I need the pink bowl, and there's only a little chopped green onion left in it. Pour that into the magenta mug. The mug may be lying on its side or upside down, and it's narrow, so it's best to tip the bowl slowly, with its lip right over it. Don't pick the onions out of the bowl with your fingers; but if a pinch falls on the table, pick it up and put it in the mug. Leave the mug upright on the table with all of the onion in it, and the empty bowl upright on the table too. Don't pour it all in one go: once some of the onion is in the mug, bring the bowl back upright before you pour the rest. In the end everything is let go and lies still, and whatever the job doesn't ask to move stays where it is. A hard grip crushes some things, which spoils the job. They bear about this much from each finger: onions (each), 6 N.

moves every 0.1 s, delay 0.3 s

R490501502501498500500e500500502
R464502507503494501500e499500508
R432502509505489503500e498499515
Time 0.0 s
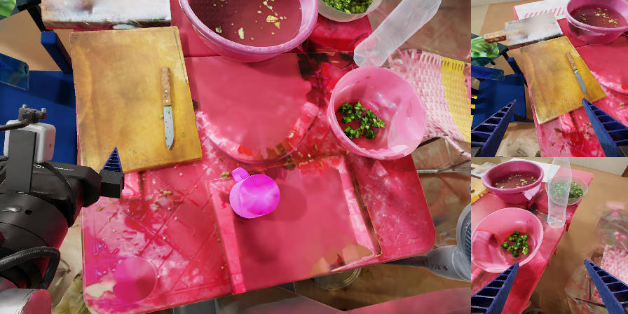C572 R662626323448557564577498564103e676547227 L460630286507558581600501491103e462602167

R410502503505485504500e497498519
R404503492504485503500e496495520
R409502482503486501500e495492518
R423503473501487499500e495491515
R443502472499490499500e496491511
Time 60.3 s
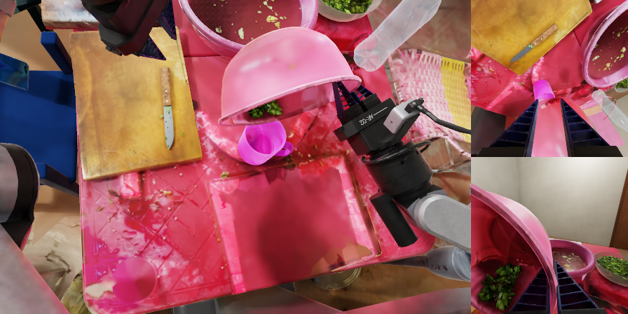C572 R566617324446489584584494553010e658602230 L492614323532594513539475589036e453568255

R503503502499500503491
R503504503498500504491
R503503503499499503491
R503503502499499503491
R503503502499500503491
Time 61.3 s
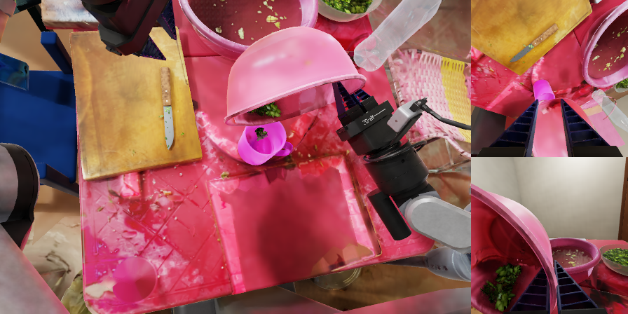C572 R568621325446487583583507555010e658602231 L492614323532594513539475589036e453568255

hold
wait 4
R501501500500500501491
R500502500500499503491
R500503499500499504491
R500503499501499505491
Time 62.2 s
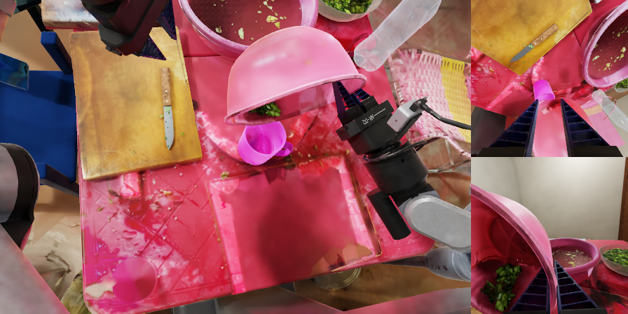C572 R568621325446486583583507555010e658602231 L492614323532594513539475589036e453568255

R499504499501499505491
R499504499500499505491
R499504499500499505491
R500503499
hold
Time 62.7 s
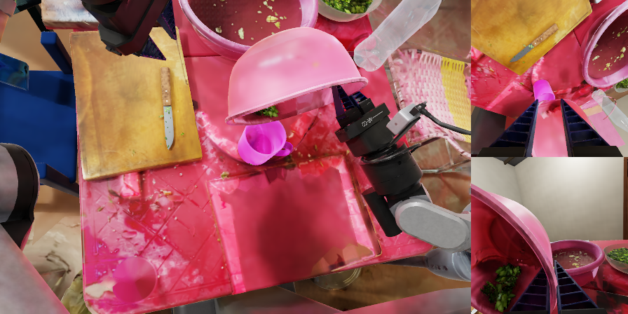C572 R568622325446481582581513557010e657603233 L492614323532594513539475589036e453568255

hold
hold
hold
hold
hold
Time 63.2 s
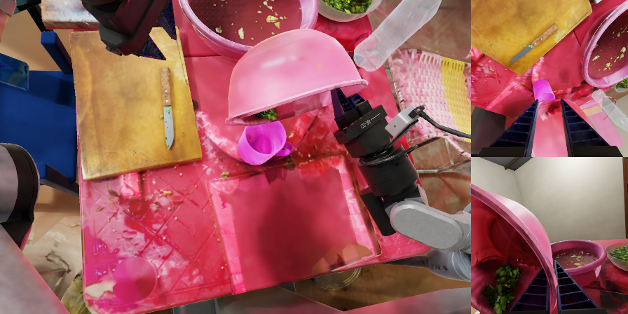C572 R568623325446479582581516557010e656603234 L492614323532594513539475589036e453568255

hold
hold
hold
hold
hold
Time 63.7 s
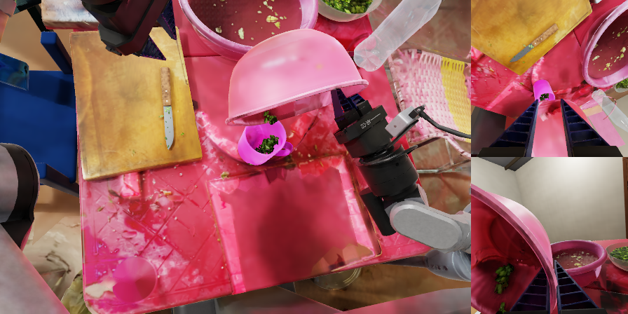C572 R568623325446479582580516557010e656603234 L492614323532594513539475589036e453568255

hold
hold
hold
hold
hold
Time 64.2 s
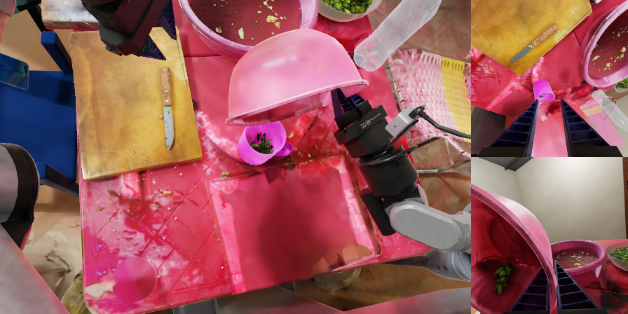C572 R568623325446479582580516557010e656603234 L492614323532594513539475589036e453568255

hold
hold
hold
hold
hold
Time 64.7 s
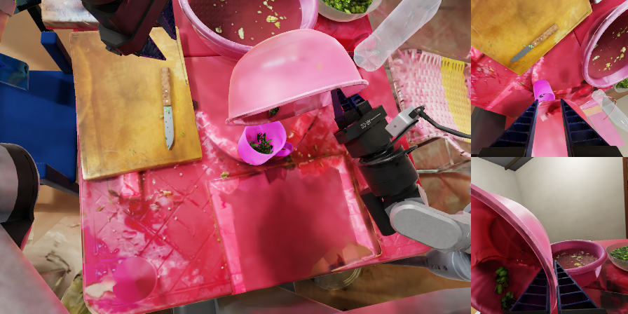C572 R568623325446479582580516557010e656603234 L492614323532594513539475589036e453568255

hold
hold
hold
hold
hold
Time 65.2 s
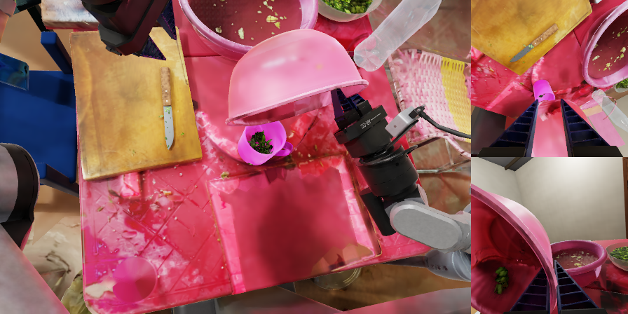C572 R568623325446479582580516557010e656603234 L492614323532594513539475589036e453568255

R499500502497499499491
R498501504494499499491
R496501508489499497491
R494503511484499496491
R496497507491499499491
R495497506493499497491
R495503510488499492491
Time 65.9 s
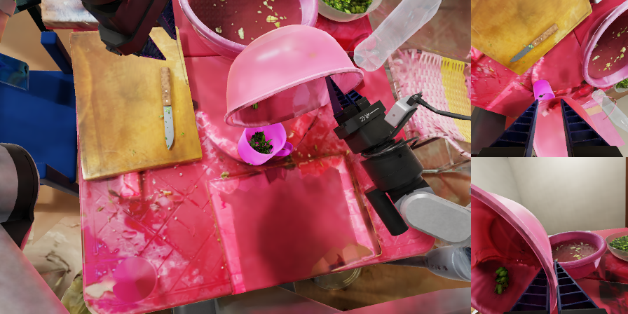C572 R567625327445489583581520556010e658602234 L492614323532594513539475589036e453568255

R493496507491498495491
R492495507492498493491
R492499508488498489491
R491491508489497488491
R491489505489496488491
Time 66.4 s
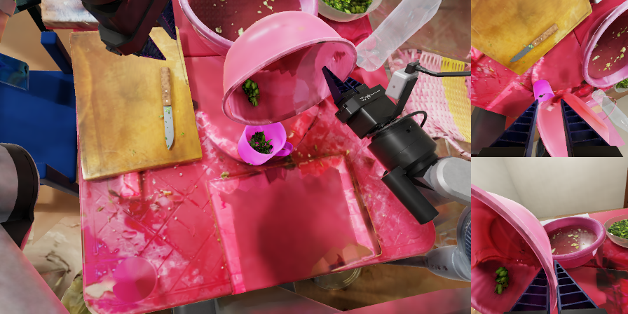C572 R566626332445510583582524552010e661595242 L492614323532594513539475589036e453568255

R493489502488496488491
R494486501489495488491
R493486501489495488491
R494486502488495488491
R495486503488495488491
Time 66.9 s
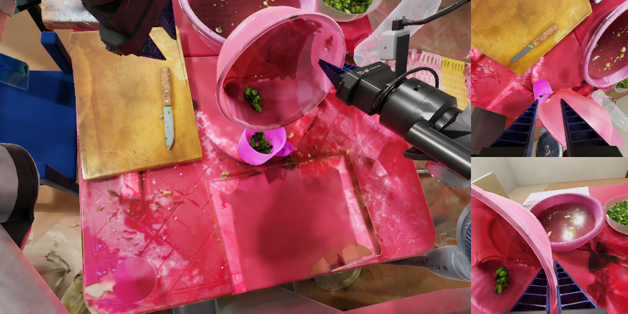C572 R564625335448545573585518549010e660571264 L492614323532594513539475589036e453568255

R497485505489495489491
R495486504488495490491
R494487504488495490491
R494487504488494491491
R494488504487494491491
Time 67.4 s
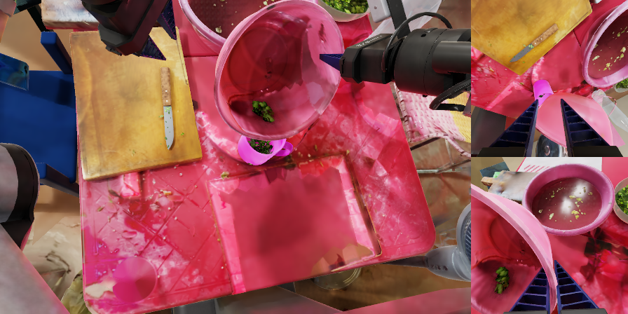C572 R562620334455572553583513554010e651553275 L492614323532594513539475589036e453568255

R496490504485497492491
R496491503485499493491
R498493503484500494491
R497494502483500495491
R499494503483501495491
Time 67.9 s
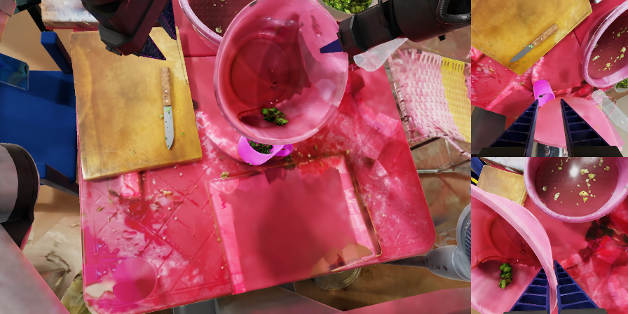C572 R560616334464589529580513559010e639548283 L492614323532594513539475589036e453568255

R499495502483502495491
R499496502484502494491
R499496502483501494491
R498496502490502497491
R499497501496503500491e476499497
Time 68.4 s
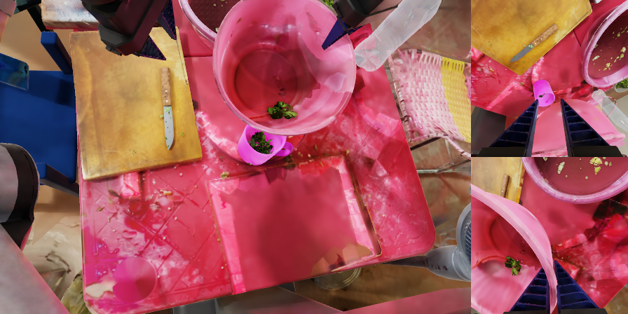C572 R560614333476597495581523554010e616548290 L492614323532594513539475589036e453568255

R500498502
hold
hold
hold
hold
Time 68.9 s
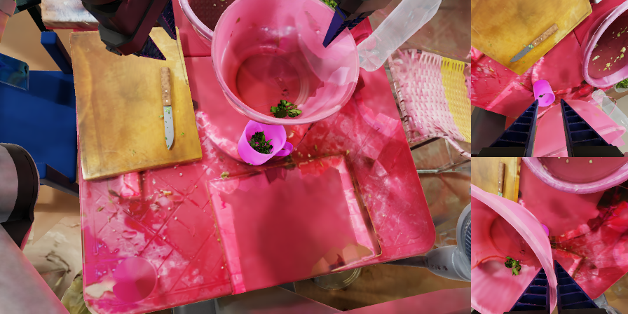C572 R560613334479597484583526549010e600548291 L492614323532594513539475589036e453568255

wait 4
R499501500503500501491
R499501500506500502491
R500503498511499504491
R498504499516498505491
R499504497517497506491
R497504495517497507491
R499504496518498506491
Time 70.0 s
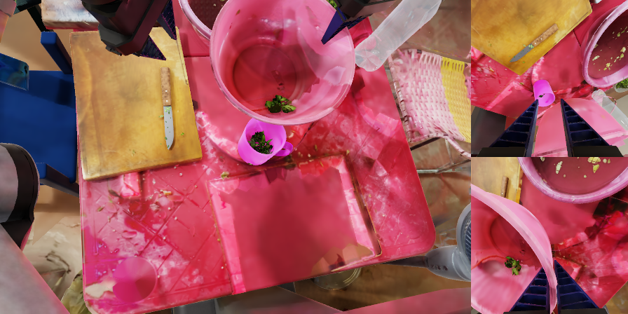C572 R560613335475597498583523551010e615547290 L492614323532594513539475589036e453568255

R499504496518498506491
R499505495517499506491
R499505495517499506491
R498505495517498507491
R499506495517499507491
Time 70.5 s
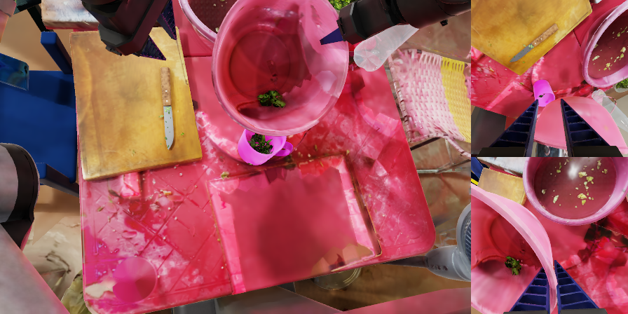C572 R559614336465590527580514558010e636546285 L492614323532594513539475589036e453568255

R500506494517499507491
R498506493516499507491
R499507494516499507491
R498506494516499507491
R499505495515500507491
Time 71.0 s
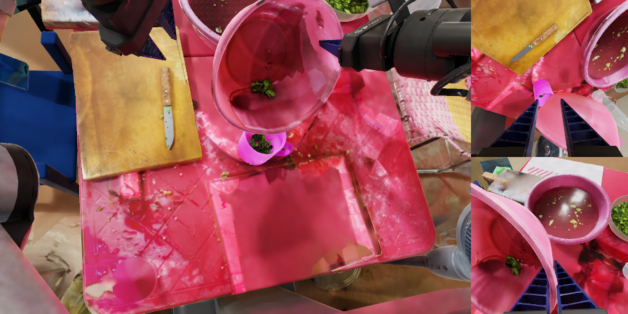C572 R559615337455568558580501560010e649550277 L492614323532594513539475589036e453568255

R499505495514500506491
R500504493513500506491
R501502492512500506491
R501501490510500505491
R501499490508500504491
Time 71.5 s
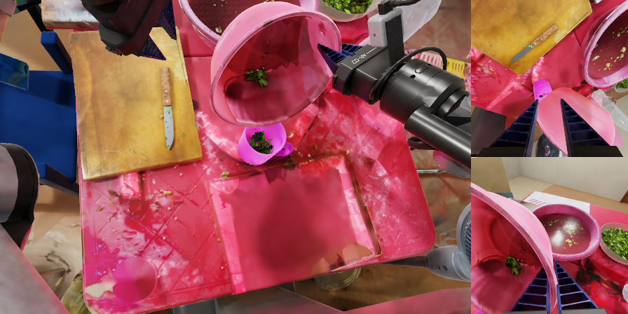C572 R559616336449541575580491559010e655563271 L492614323532594513539475589036e453568255

R502497490507500504491
R502497490507500504491
R502498490507500504491
R502498490506500503491
R502498491505500503491
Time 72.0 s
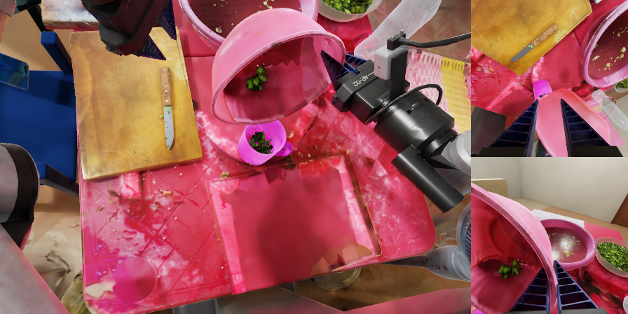C572 R561615333446523581581486557010e658573265 L492614323532594513539475589036e453568255

R501497491506500503491
R502498491506500503491
R503500491505500503491
R503499492505500502491
R503499492506500502491
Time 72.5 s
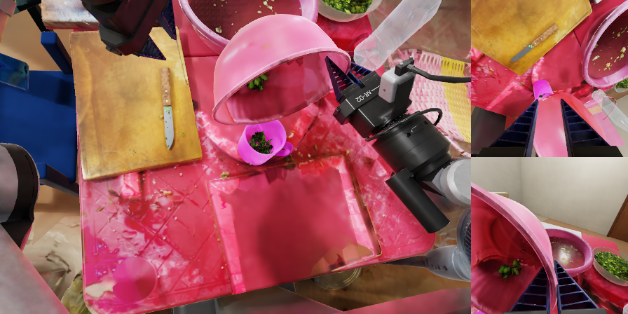C572 R561613328445509583581483556010e660579260 L492614323532594513539475589036e453568255

R503499492506501503491
R503500492505501503491
R502499491505500503491
R503499492506500502491
R503500492506500502491
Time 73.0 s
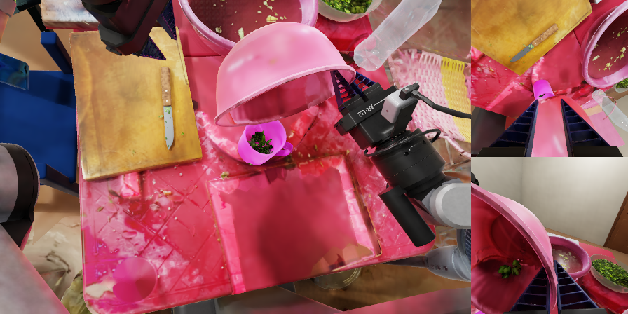C572 R563612324445498584582480553010e661584256 L492614323532594513539475589036e453568255

R503500492506500503491
R503500491505500503491
R503500492505501503491
R503500492506501503491
R503501492506500503491
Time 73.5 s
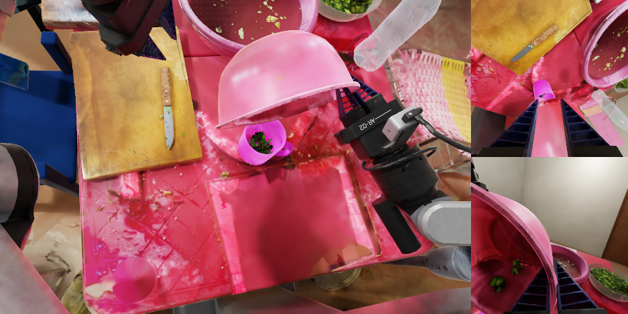C572 R564612320445486582583477551010e660588253 L492614323532594513539475589036e453568255

R502501495503500501491
R502500495503500501491
R502498494504500502491
R502501494503500502491
R501500494503500502491
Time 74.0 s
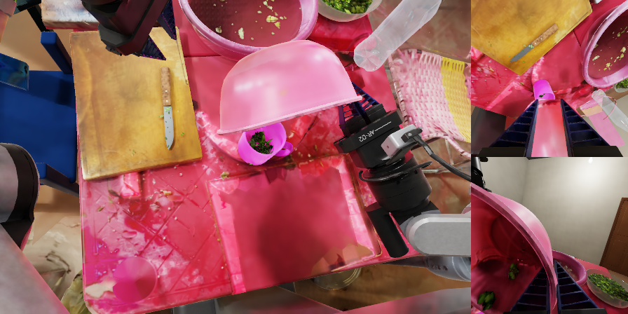C572 R565612317446477581584475549010e659591251 L492614323532594513539475589036e453568255

R501500495504500502491
R501500495503500502491
R502500496502501502491
R501499495503500502491
R501500495503500502491
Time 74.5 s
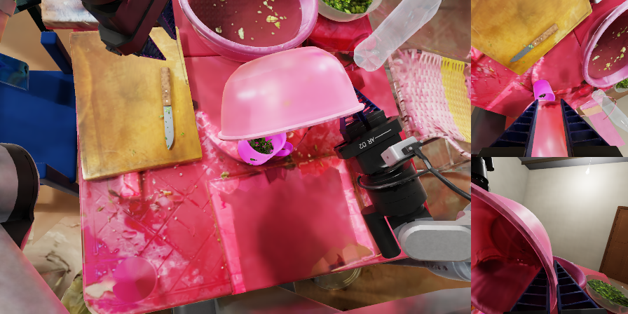C572 R566612314446471579584474547010e658594250 L492614323532594513539475589036e453568255

R502501495503500502491
R501500495503500502491
R501500495503500501491
R501499495503500502491
R501500495503500502491
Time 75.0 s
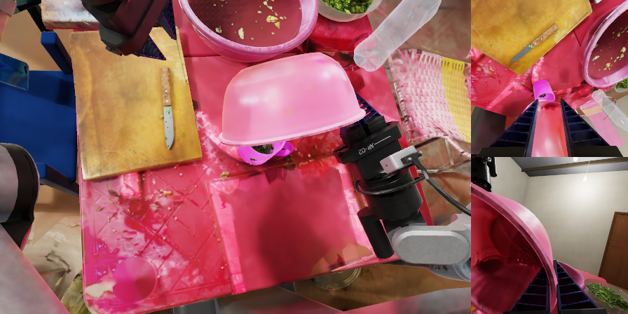C572 R567612312447465577585473546010e657596249 L492614323532594513539475589036e453568255

R501500495503500502491
R501500497
R500500498
R500499498
R500498498
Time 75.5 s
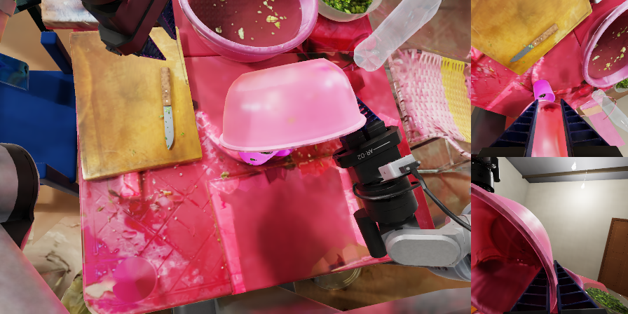C572 R568612311448461576585472544010e656598248 L492614323532594513539475589036e453568255

R500498498
R500498499
R499499499
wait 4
R508494502498500500491
R515489504496501500491
R530481508491502499491
R540473510488502499491
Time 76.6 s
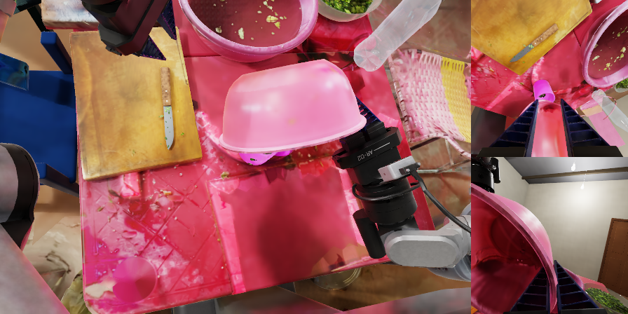C572 R568612310448460576585473544010e657596248 L492614323532594513539475589036e453568255

R531481508489502500491
R516495505490502500491
R511503505491501500491
R512502506491501500491
R508501504494501500491
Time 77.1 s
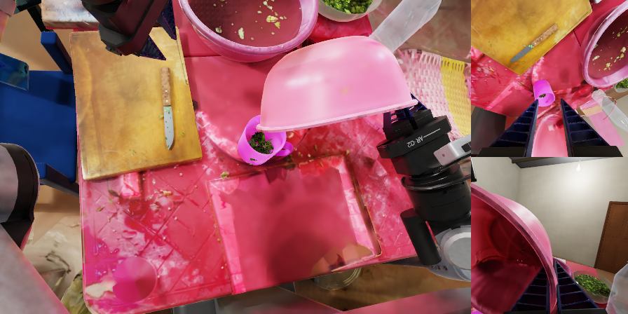C572 R582603314451472583587479545010e667579247 L492614323532594513539475589036e453568255

R507500503495501500491
R510503505492502499491
R512503507491502499491
R511502506491501500491
R511503506491501500491
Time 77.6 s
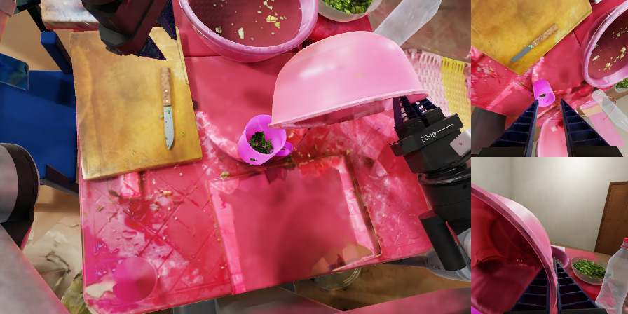C572 R588606316454487588588487545010e671569246 L492614323532594513539475589036e453568255

R511504506491502500491
R511504506490502500491
R509503506491501500491
R508504506492501499491
R508508505491502499491
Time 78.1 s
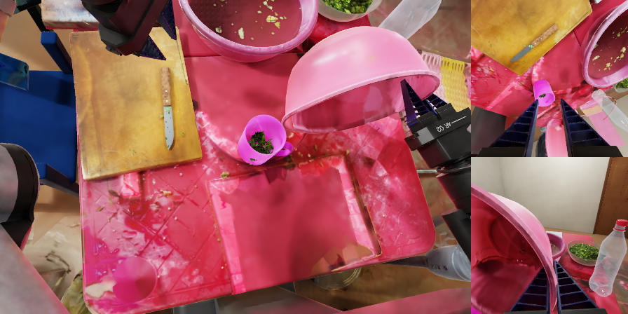C572 R594608318457501590590495543010e672559245 L492614323532594513539475589036e453568255

R508509505491502500491
R506507505492501500491
R506508505492501499491
R506509504491501500491
R506510504490502500491
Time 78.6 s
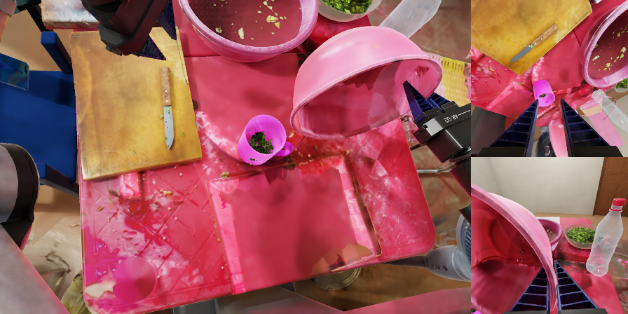C572 R600613320460519590591504540010e673549244 L492614323532594513539475589036e453568255

R507509505492502499491
R505508504492501500491
R508510504491502500491
R508510505491502499491
R507509505492501499491
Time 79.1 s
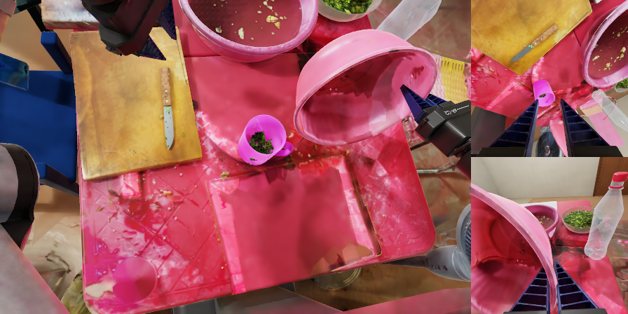C572 R602619321462533587592510537010e672544244 L492614323532594513539475589036e453568255

R507508505492501499491
R509510504491502499491
R508509504491502500491
R507508504492502500491
R507508504492502499491
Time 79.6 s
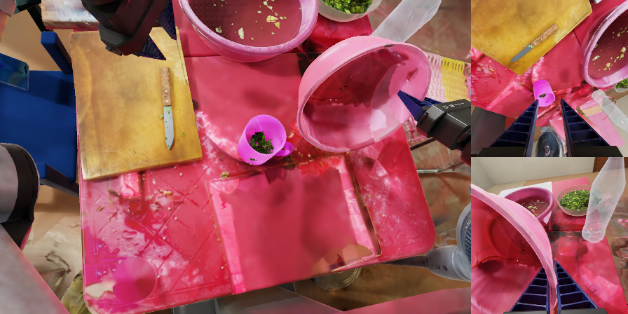C572 R606626322465550579594517531010e671540243 L492614323532594513539475589036e453568255

R508509503491502499491
R507509504491502500491
R506508504492502500491
R506508503492502501491
R506509502491502501491
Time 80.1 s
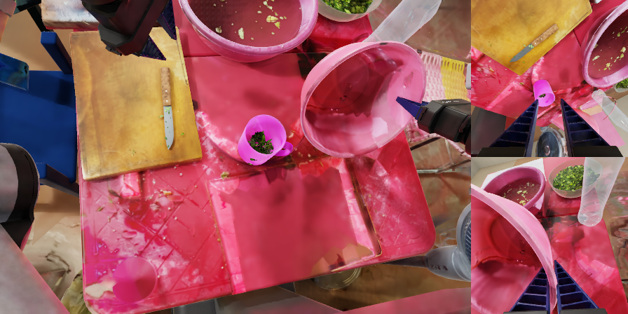C572 R610632322468564570595521524010e671539244 L492614323532594513539475589036e453568255

R508510502491502500491
R506508503492502500491
R506509503492502500491
R507510502492502500491
R509510502491503500491
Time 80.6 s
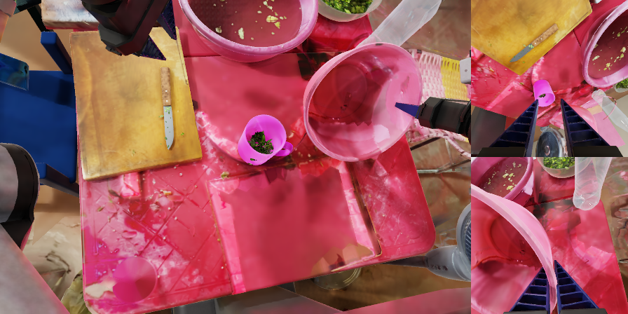C572 R613638321470575559595525517010e670540246 L492614323532594513539475589036e453568255

R508509502492503500491
R507509503492502500491
R507510501491502500491
R508510502491503500491
R508509502492503500491
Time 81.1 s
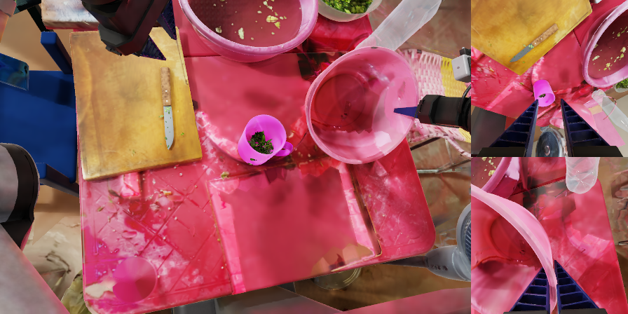C572 R617644320472584547596527509010e670543249 L492614323532594513539475589036e453568255

R508509503492503500491
R508510502491503500491
R507510503491503500491
R507508503492502500491
R507508503492502500491
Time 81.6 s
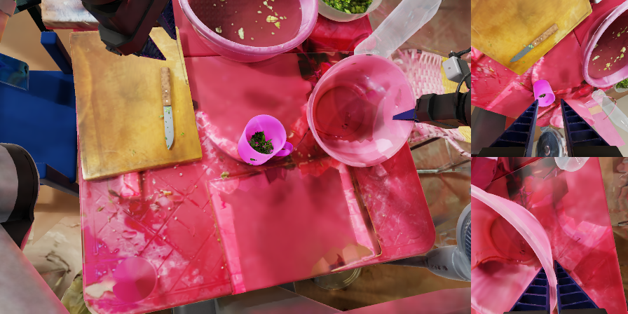C572 R621651319473591532596528501010e668547254 L492614323532594513539475589036e453568255

R507510504491503500491
R507510504491503500491
R507508504492503500491
R506509504493503500491
R505510504493502501491
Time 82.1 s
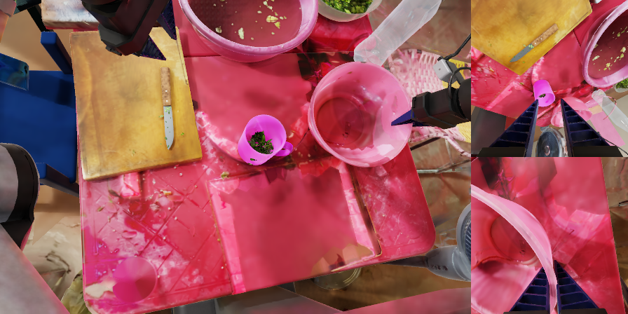C572 R624657318474595515596527493010e665554260 L492614323532594513539475589036e453568255

R506511504493502501491
R506509505495503500491
R503507504
R500506503
R500504502
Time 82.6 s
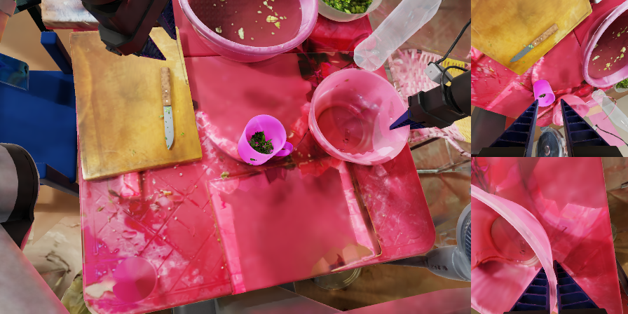C572 R627663318474596502595526486010e661560266 L492614323532594513539475589036e453568255

R500502501
R501501501500500500536
R501501501500500500536
R500500501500501500526
R500500501500501500507
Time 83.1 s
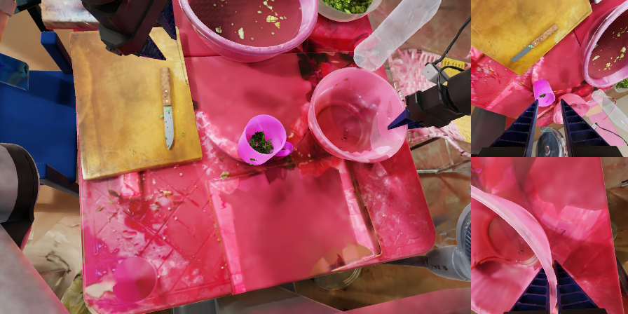C572 R627665318474596501595526485014e659562267 L492614323532594513539475589036e453568255

Re501504498
hold
hold
R502493500
R504486500
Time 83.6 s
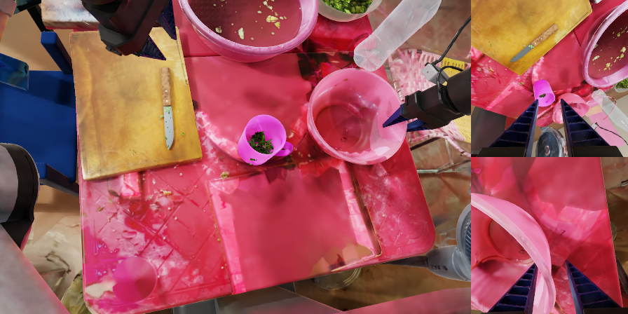C572 R627665319474596501595526485044e659563267 L492614323532594513539475589036e453568255

R508473501
R509463501
R510457502
R510457501
R506474502
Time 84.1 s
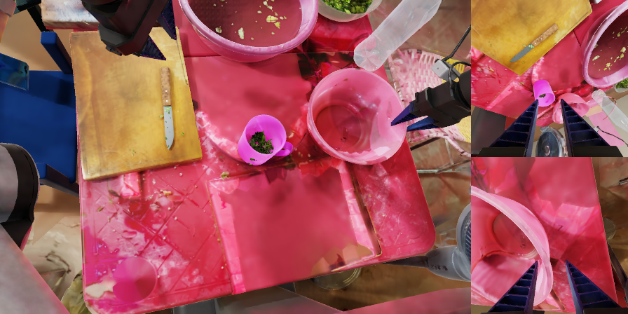C572 R629660318474597501595526484044e661560266 L492614323532594513539475589036e453568255

R502492502
hold
hold
hold
hold
